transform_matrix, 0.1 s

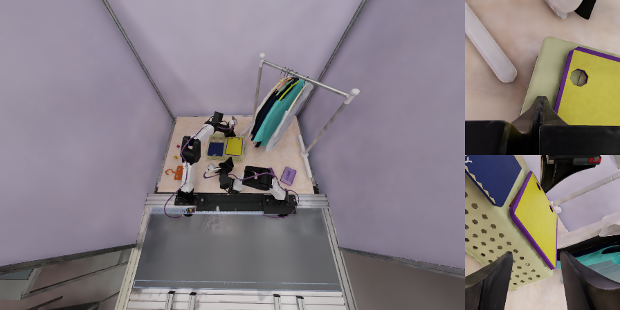R 250 46 113, 100 8 0, 4 -50 86, 50. L 475 -1 99, 10 -86 -51, -99 -15 5, 0. Camera -164 -15 962, 47 3 -88, 1 -100 -3
right matrix: -0.066 0.041 0.997 0.250 0.862 -0.501 0.078 0.046 0.502 0.865 -0.002 0.113; gripper: 0.050
left matrix: 0.122 -0.987 0.103 0.475 -0.495 -0.150 -0.856 -0.001 0.860 0.054 -0.507 0.099; gripper: 0.000

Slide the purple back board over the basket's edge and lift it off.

right matrix: -0.074 0.045 0.996 0.248 0.865 -0.495 0.086 0.048 0.497 0.868 -0.003 0.111
left matrix: 0.093 -0.986 0.139 0.475 -0.492 -0.167 -0.854 -0.004 0.865 0.011 -0.501 0.118
